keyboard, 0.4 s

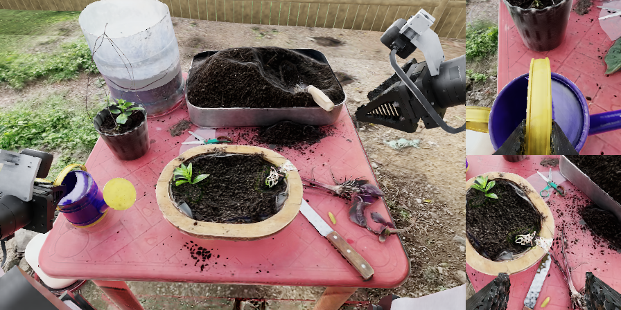R 208 260 346, -61 65 45, 60 1 80, 55. L -336 426 313, 11 54 84, 97 11 -20, 16. Camera 574, -1 73 68, 100 1 0

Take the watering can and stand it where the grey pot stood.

L> a1 f13 s1 x16
